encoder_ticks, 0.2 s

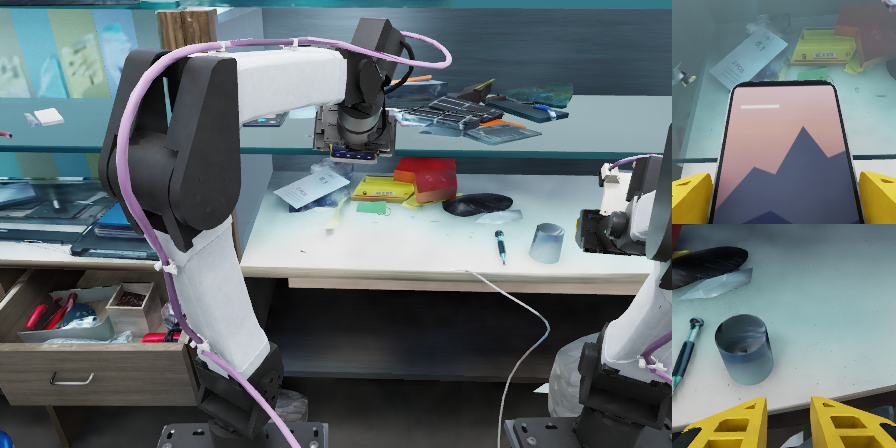R joints -28 64 23 12 -14 -8, 315 -339 113, 86 -18 -47, -20 -98 0, 18. L joints -32 79 74 -35 -26 -15, 366 69 254, 81 -1 -59, -6 -100 -7, 70. Camera -370 113 510, 88 -2 -48, -2 -100 0
1733,2782,2314,2183,1887,1960,18,1678,2950,2890,1644,1757,1875,70

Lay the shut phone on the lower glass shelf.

1733,2782,2314,2183,1887,1960,18,1745,3065,3003,1757,1843,1929,63
